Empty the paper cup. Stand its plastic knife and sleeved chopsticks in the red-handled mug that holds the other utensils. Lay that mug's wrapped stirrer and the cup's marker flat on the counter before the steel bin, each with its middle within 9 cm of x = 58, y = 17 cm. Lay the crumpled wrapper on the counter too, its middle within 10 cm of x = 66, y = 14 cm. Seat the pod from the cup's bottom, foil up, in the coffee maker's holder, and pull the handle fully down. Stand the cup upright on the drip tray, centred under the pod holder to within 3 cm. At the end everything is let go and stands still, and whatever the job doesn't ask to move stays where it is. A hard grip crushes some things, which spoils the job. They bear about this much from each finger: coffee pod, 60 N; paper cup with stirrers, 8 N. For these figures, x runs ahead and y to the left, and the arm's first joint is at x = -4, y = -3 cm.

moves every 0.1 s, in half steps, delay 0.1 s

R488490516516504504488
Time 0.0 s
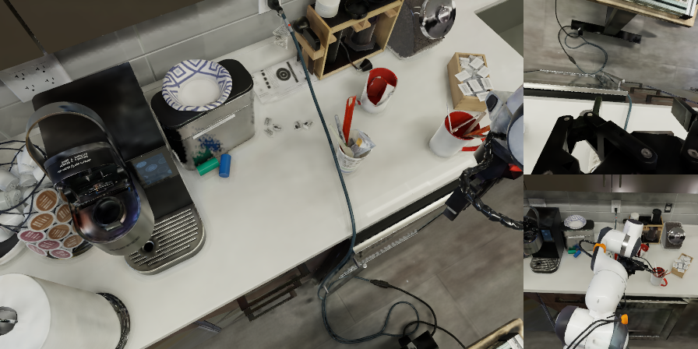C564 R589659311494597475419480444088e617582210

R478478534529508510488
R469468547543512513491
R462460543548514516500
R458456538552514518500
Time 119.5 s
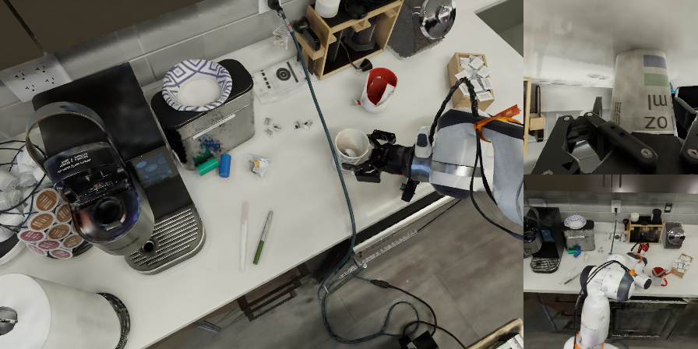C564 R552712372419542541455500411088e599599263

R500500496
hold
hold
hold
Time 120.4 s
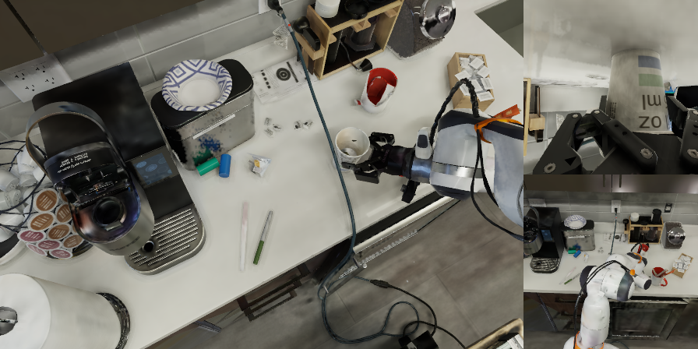C564 R552712371419543541455500411076e599599263

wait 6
R502492501
R503484502
R510460503
R518438505
R516444504
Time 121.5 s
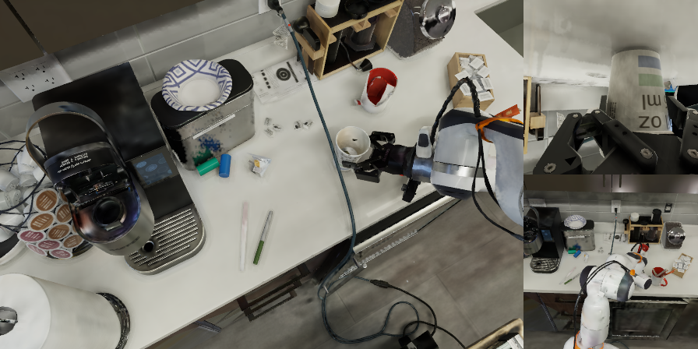C564 R552711371419542541455500411076e599598263

R512458500
R506480497
R504496493
R503502495
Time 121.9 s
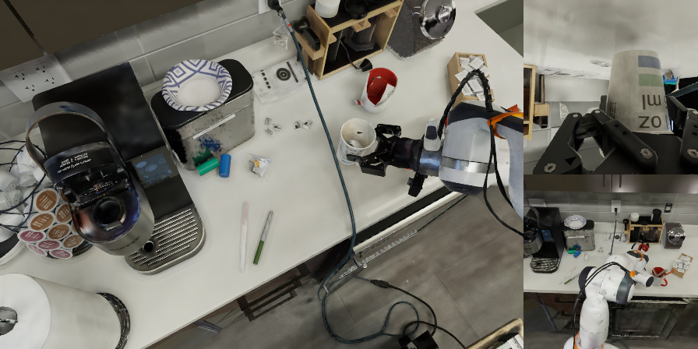C564 R554704372419542542454501411076e600596259

R502500497
hold
R502496501
R503496502
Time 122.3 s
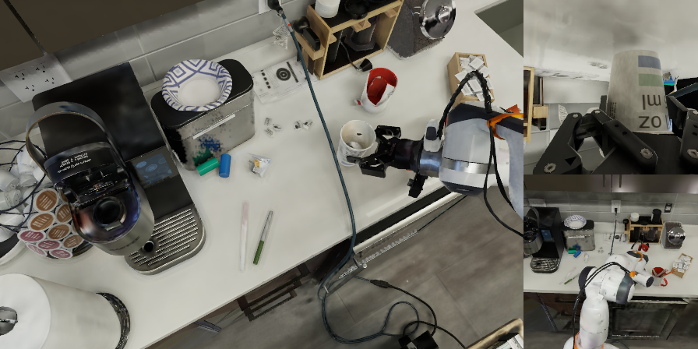C564 R554705371419542541455500411076e600596259

R503498502
hold
hold
hold
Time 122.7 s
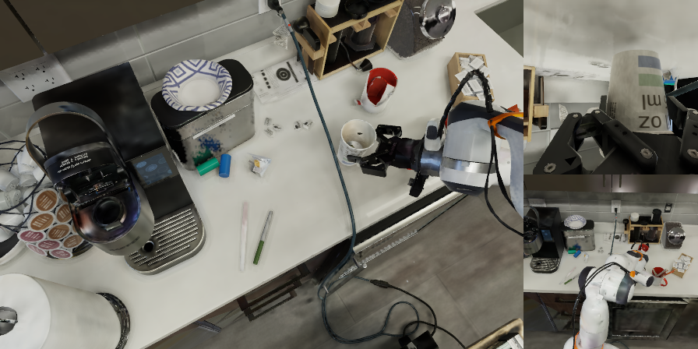C564 R554704372419543541455500411076e601595258

hold
R506464490500502500500
R511428481500506500500
R506402465500508500500
R501388450500510500500
R478408430495514493500
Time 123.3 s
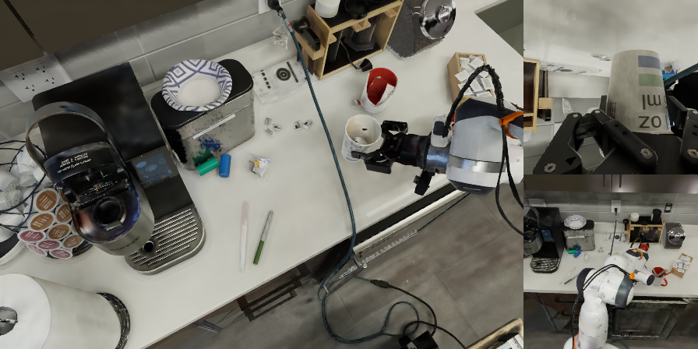C564 R556696371421543543452500412076e602592253

R456434415489518487500
R448460417487516486500
R439478414487516483500
R440488415487518483500
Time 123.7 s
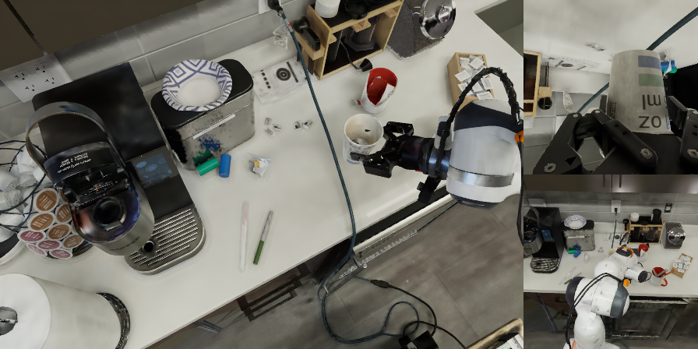C564 R552686362428550548445500417076e604585238

R446496421487518483500
R451504421483518481500
R457512422478518478500
R466522430472514472500
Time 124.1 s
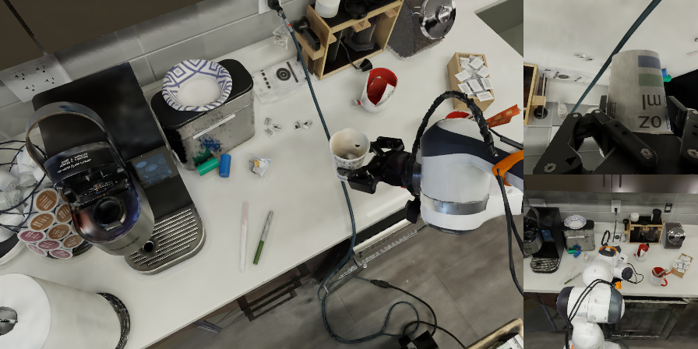C564 R544686351438561550437500422076e604583228

R474524441470510471500
R482520460475508479500
R488526461473508478500
R493532459472508477500
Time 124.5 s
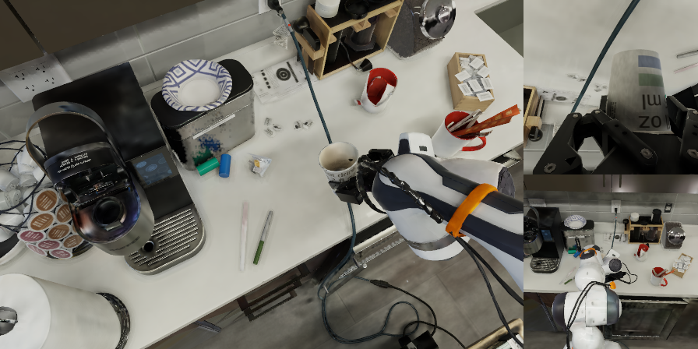C564 R541688343450575544434500425076e604582224

R498530464475508479500
R497536457472508477500
R498542451467506474500
R500548447460508470500
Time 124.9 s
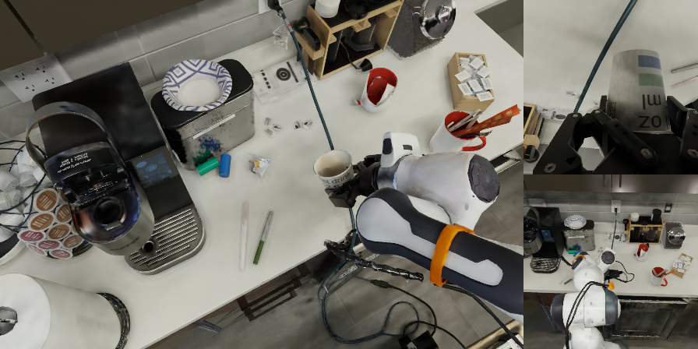C564 R540691339462585537431500427076e603582223

R503550446459508467500
R500548452457510466500
R499548458457510466500
R495550460457510466500
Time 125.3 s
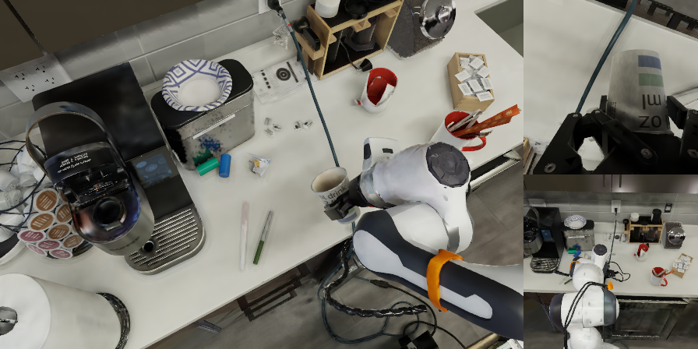C564 R540696331476594524429500429076e602582223

R492554466456510464500
R491556467456510464500
R488558468456508464500
R486558471455508465500
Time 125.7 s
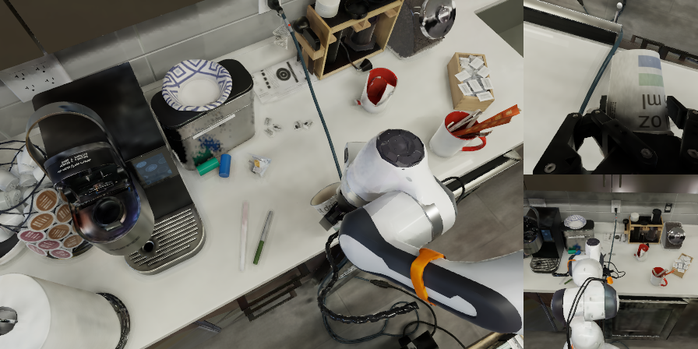C564 R541702323497600505425501433076e599583229

R484554475457508466500
R482544483464506475500
R480540491464504475500
R480536495462504474500
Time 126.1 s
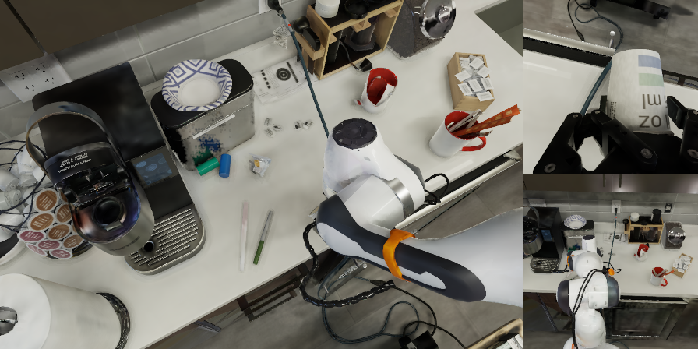C564 R542708319512599488423502436076e595587239

R478532501463502472500
R475532507462502474500
R476532509467502477500
R478532510466502478500
